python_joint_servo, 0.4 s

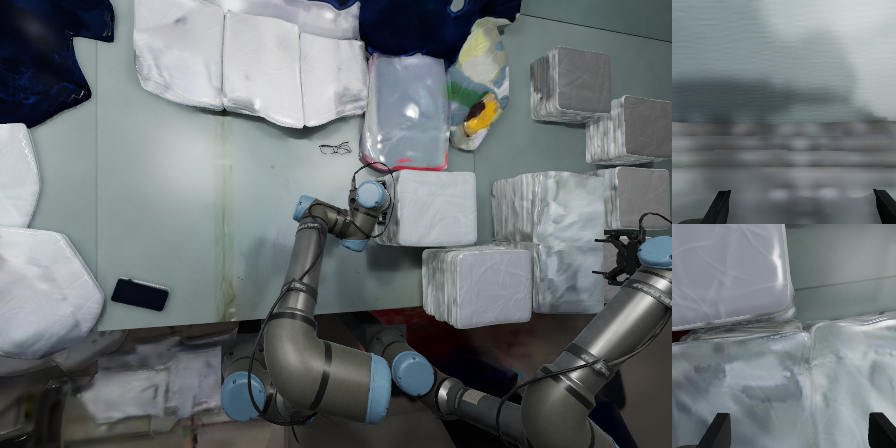R joints -131 -106 -64 -100 88 -124, 359 -753 388, 0 0 -100, 99 -13 0, 87. L joints -111 -123 -98 -39 62 -113, 531 -225 63, -1 -47 -88, 100 -1 0, 88. Camera 453 196 1081, 1 -23 -97, -1 -97 23
right.servo_j([-2.291, -1.845, -1.125, -1.744, 1.542, -2.171])
right.gripper.move(0.087)
left.servo_j([-1.933, -2.143, -1.716, -0.680, 1.085, -1.968])
left.gripper.move(0.088)

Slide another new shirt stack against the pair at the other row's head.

right.gripper.move(0.088)
left.servo_j([-2.044, -2.243, -1.556, -0.684, 1.108, -2.090])
